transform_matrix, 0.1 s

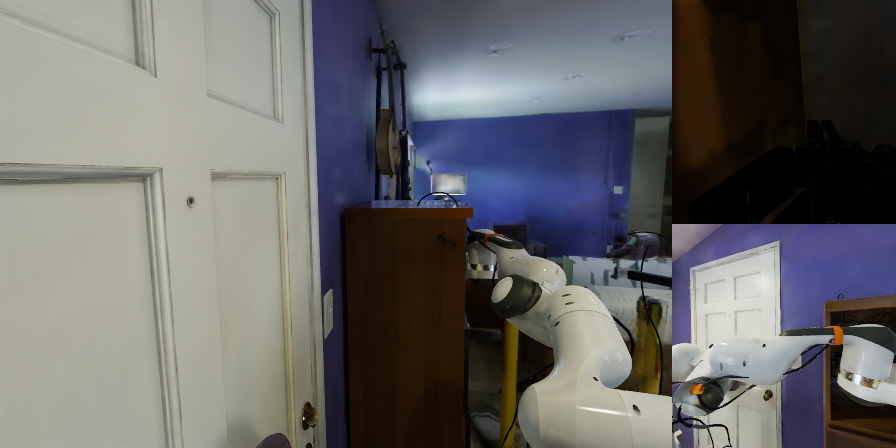R 588 532 -203, -55 83 7, 83 56 -9, 5. Camera -619 115 106, 87 47 -13, 47 -88 -3
matrix: 0.110 0.826 -0.553 0.588 -0.008 0.557 0.831 0.532 0.994 -0.087 0.068 -0.203; gripper: 0.005

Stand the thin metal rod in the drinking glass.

matrix: 0.105 0.840 -0.532 0.592 -0.033 0.538 0.842 0.537 0.994 -0.071 0.084 -0.201; gripper: 0.000
